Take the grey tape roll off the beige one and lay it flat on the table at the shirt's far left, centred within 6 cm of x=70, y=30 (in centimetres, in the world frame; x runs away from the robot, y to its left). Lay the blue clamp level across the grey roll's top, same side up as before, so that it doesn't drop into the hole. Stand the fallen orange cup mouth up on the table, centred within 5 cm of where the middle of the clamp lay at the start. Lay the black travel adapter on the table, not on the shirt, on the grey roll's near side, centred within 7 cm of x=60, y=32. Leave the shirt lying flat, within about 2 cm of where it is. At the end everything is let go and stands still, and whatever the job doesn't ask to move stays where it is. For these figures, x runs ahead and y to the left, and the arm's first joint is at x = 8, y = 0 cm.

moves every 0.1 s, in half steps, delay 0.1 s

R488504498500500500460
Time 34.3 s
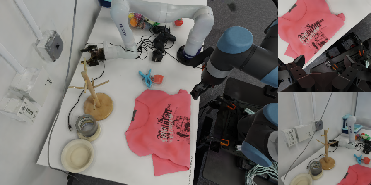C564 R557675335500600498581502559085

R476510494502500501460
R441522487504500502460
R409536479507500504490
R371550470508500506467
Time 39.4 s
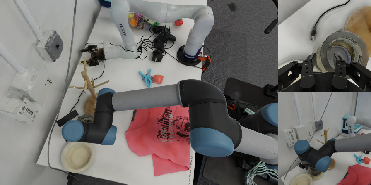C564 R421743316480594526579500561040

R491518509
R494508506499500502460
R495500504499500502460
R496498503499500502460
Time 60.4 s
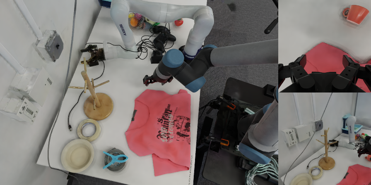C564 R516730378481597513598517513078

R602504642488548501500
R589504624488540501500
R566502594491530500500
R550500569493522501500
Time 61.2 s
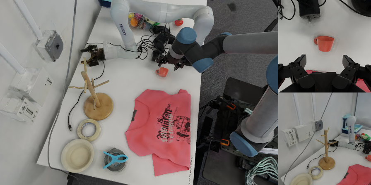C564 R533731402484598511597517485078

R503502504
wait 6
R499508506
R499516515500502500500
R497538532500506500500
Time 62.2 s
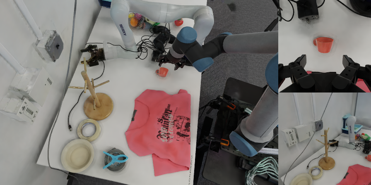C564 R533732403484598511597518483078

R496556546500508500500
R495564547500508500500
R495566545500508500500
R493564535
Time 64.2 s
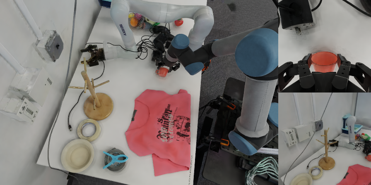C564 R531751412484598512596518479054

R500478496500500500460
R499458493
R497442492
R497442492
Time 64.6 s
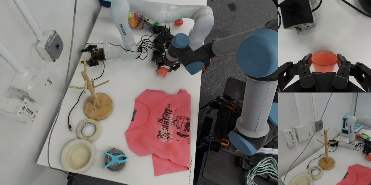C564 R531749411484598511596518479054

R497446492
R497462494
R497474496
R497484496
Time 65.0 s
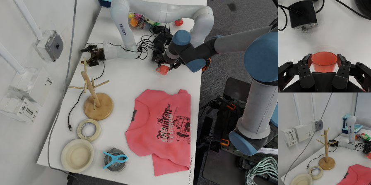C564 R531743411485598511596518479054

R498490499
R498494499
R498494499
R498496499
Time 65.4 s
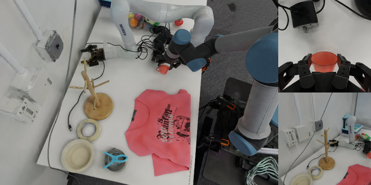C564 R531742410484598511596518479054

hold
hold
hold
hold
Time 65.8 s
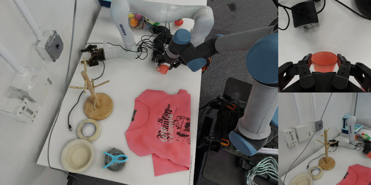C564 R531742410484598512596518479054

hold
R499502497505502496490
R497502496508504493490
R493500492522512484490
R490502488532518478490
R485502481548526469490
R482502475559532461490
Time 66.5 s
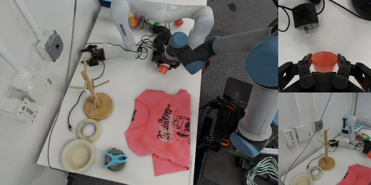C564 R530741410490598519596514476054

R474500473569536455490
R466498471574540451490
R454496471577540448490
R442496472579542449490
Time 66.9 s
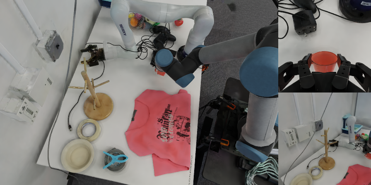C564 R527742406516587547593503463054

R431494473580540447490
R419494473580540447490
R422494477570534453490
R426496481559528461490
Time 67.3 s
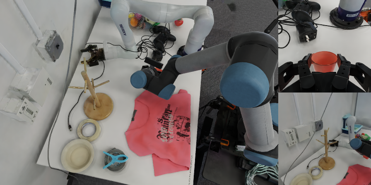C564 R520741404540566564585498448054

R435498486551522468490
R443500488544518471490
R447508488539518473490
R449516489538518475490
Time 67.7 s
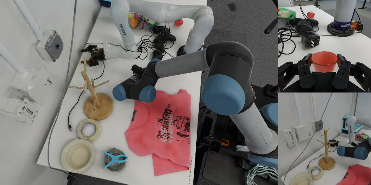C564 R512740402556543571579499438054

R463532492529514479490
R476546494519508485490
R487548495512504490490
R495548497505502496490
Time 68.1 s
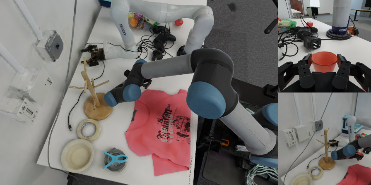C564 R507743401564529572575501434054

R498536499
R500526500
R500518500
R503512499
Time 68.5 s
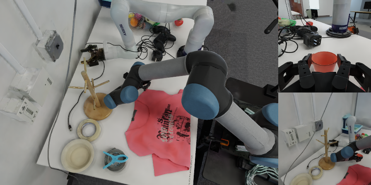C564 R506747401564527572574501433054

R503510499
R503506499
hold
hold
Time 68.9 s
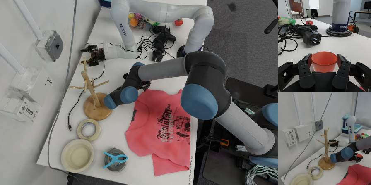C564 R506748401564527572574501433054

hold
hold
R500498500501500498524
R500498500501500498524
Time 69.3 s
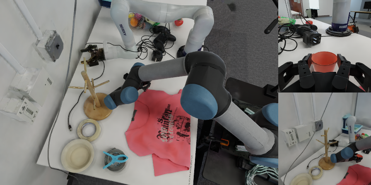C564 R507748401564527572574501433054

R500498500500500500524
R497498501500500500524
R496486500500500500522
R495476497500500500507
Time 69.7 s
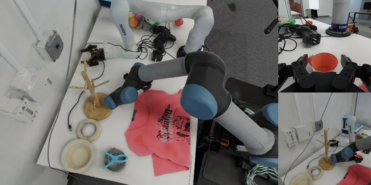C564 R507748401565526572574500433074

R495450497499498502500
R495426497498494504500
R503428508494486508507
R511440517489478512507
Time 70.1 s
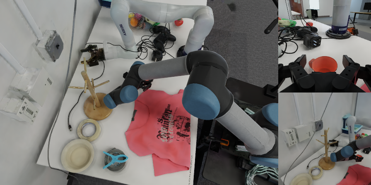C564 R506743400564527572575500434078

R518456525484472517507
R523466533483470518507
R530474538481466519500
R534480543480464521500
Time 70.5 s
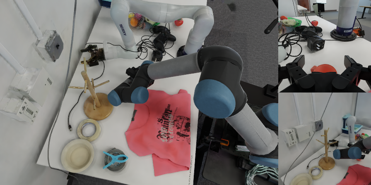C564 R508739403555535576581501441085

R536484544480462521500
R537486546479460523500
R537486546479460523500
R537486546481458524500
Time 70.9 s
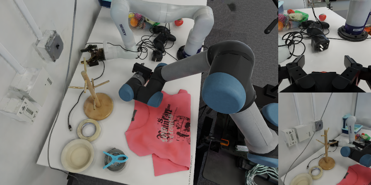C564 R512738408540546579589503454085

R537486546481458524500
R537488546481458524500
R540488553477454526500
R544486557473448529500
